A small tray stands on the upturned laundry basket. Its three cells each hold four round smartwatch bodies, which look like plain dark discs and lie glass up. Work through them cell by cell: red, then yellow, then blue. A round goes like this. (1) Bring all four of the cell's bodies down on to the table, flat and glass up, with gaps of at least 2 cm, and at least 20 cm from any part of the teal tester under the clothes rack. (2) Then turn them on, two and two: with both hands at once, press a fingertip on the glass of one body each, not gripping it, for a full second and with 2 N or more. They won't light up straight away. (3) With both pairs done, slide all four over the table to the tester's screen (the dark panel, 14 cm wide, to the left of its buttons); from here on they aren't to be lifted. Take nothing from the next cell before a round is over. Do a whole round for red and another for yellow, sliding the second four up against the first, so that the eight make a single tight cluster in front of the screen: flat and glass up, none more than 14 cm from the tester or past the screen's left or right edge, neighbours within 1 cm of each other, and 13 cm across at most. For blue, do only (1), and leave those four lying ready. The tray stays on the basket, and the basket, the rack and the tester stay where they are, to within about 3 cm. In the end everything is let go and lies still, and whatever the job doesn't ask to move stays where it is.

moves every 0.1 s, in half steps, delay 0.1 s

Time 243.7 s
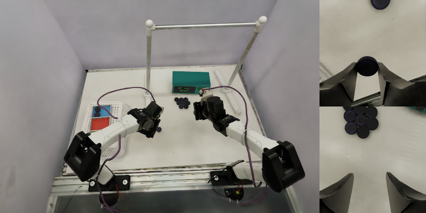C558 R550705370472559576594501535050 L484716336512595528591500459028

L575562499513500494490
L552556510513496494490
L531542513512494495490
L522528515512494495490
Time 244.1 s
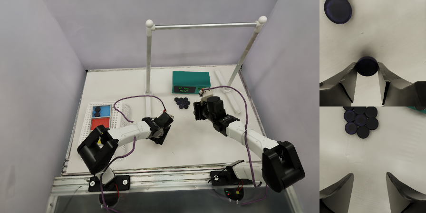C558 R550705370472559576594501535050 L494728333514595528589500455028

L518508516510494496490
L515498513510494496490
L514492512507496499490
L508494509506496500490
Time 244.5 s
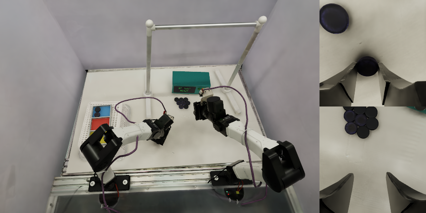C558 R550706370472559576594501535050 L495731334516594530590499456028

L505494506504496502490
L505492506504496502490
L507492505504496502490
L507492505
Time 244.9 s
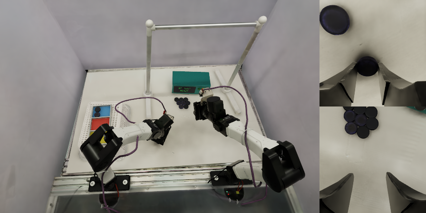C558 R550706370472559576594501535050 L495731335515594531590499457028

L507492505
L506492503
L503494503
L501494501
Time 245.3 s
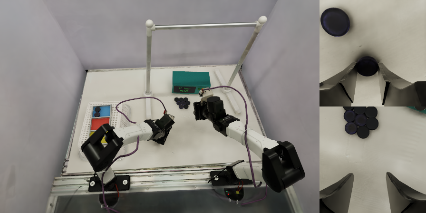C558 R550706370472559576594501535050 L496731335514593533591501458028

hold
hold
hold
hold
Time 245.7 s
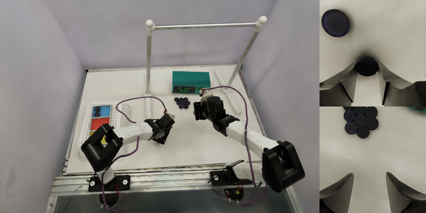C558 R550706370472559576594501535050 L496731335514593533591501458028

L499498499500502500514
L501496499501502499511
L501482499501502499509
L501468499
